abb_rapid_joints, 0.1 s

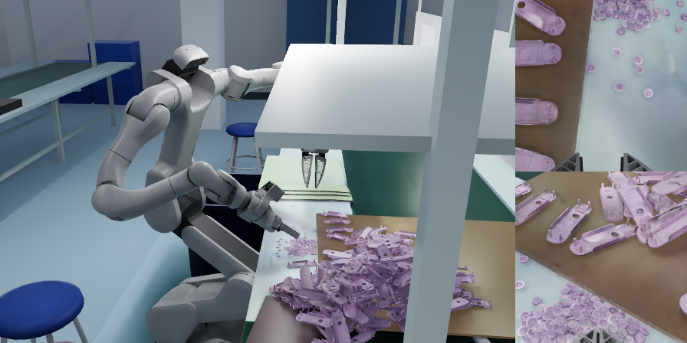R joints -86 -41 -1 -143 17 -60 38, 272 -59 62, 43 63 -65, 83 -56 0, 0. L joints 10 86 52 -140 -63 77 -39, 221 209 134, 7 -31 -95, -89 -46 9, 25. Base. Camera 819 -1414 809, -42 84 -34, 89 45 0
T_ROB_R: MoveAbsJ [-86.5,-40.7,-1.3,-143.4,16.7,-59.8,38.3], vmax, fine, tool0;
T_ROB_R: g_MoveTo 0.0;
T_ROB_L: MoveAbsJ [9.8,85.9,51.7,-140.4,-62.9,77.5,-39.0], vmax, fine, tool0;
T_ROB_L: g_MoveTo 25.0;
Set_base [0.0,0.0,0.0];

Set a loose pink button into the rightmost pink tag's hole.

T_ROB_L: MoveAbsJ [-7.9,80.1,71.3,-135.8,-84.4,77.3,-17.5], vmax, fine, tool0;
T_ROB_L: g_MoveTo 25.6;
Set_base [-0.2,-0.1,0.0];
